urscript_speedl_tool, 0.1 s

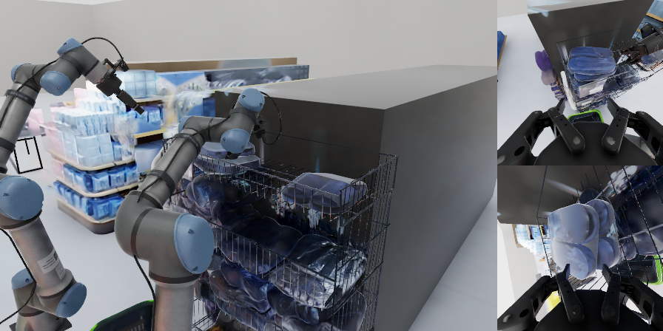R -85 355 1292, -31 68 67, 28 74 -62, 69. L -398 226 1341, 62 72 31, 45 0 -89, 87. Camera 1648, 0 31 95, 100 0 0

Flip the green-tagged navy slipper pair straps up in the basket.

speedl(in_tool([-0.006, -0.005, 0.005, 0.00, 0.00, 0.00]), a=5) # right
rq_move(53) # right
speedl(in_tool([0.000, 0.000, 0.000, 0.00, 0.00, 0.00]), a=5) # left
rq_move(0) # left
